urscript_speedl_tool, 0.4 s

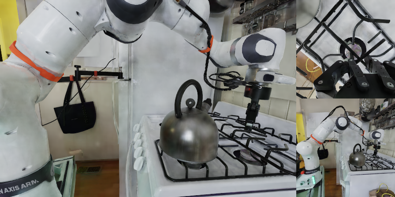R 383 183 468, -9 100 -3, 64 8 77, 31. Camera 290, 0 17 99, 100 -3 0

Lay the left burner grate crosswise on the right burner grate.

speedl(in_tool([-0.046, -0.038, 0.044, 0.03, 0.02, 0.02]), a=5)
rq_move(255)
